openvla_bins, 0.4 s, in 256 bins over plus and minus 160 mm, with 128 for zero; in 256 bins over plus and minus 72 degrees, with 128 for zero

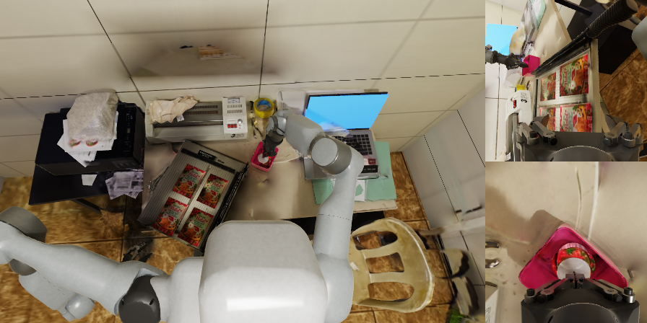R 102 -20 1311, -21 44 87, 29 88 -37, 0. L -361 340 1056, 58 -36 73, -22 79 57, 88. Camera 1234, 1 -40 -92

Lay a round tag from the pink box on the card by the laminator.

130 124 120 127 128 127 127 128 128 128 128 128 128 254
